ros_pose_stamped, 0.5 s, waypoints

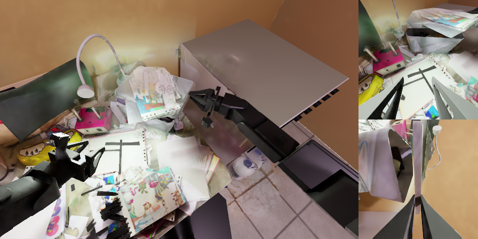R 564 -29 149, 42 91 -3, 4 2 100, 11. L 375 288 129, 80 -28 -53, -34 -94 -1, 58. Base. Camera 218 24 565, 50 -1 -86, -1 -100 1
right_pose: {position: {x: 0.5640, y: -0.0293, z: 0.1490}, orientation: {x: 0.165, y: 0.699, z: 0.681, w: 0.143}}
right_gripper: {position: 0.0112}
left_pose: {position: {x: 0.3746, y: 0.2877, z: 0.1294}, orientation: {x: 0.862, y: -0.153, z: 0.477, w: 0.079}}
left_gripper: {position: 0.0584}
base: {forward: 0.0000, left: 0.0000, turn_left: 0.000}

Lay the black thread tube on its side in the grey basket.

right_pose: {position: {x: 0.5705, y: -0.0275, z: 0.1272}, orientation: {x: 0.179, y: 0.696, z: 0.683, w: 0.128}}
right_gripper: {position: 0.0000}
left_pose: {position: {x: 0.3740, y: 0.2876, z: 0.1305}, orientation: {x: 0.862, y: -0.153, z: 0.477, w: 0.079}}
left_gripper: {position: 0.0599}
base: {forward: -0.0001, left: 0.0000, turn_left: -0.001}
